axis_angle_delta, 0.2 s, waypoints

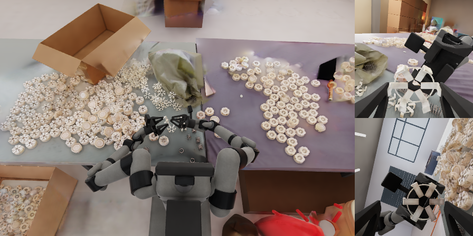R 442 64 187, 11 97 20, 31 15 -94, 76. L 432 113 176, 48 -88 8, -87 -46 17, 59. Camera -188 19 1233, 52 1 -85, 3 -100 0

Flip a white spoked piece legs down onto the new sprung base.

right position: 0.0 0.0 0.0; rotation: -0.11 0.85 -0.52 0.1; gripper: 7.7
left position: -0.4 -0.2 0.5; rotation: -0.91 -0.39 -0.17 2.8; gripper: 5.4
